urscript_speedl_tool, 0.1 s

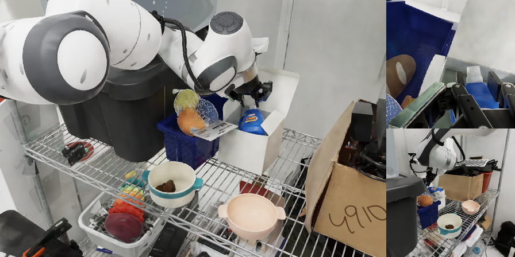R 166 500 892, 28 82 49, 95 -15 -28, 36. Camera 672, 0 55 83, 100 0 0

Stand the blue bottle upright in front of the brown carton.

speedl(in_tool([0.000, 0.000, 0.000, 0.00, 0.00, 0.00]), a=5)
rq_move(149)
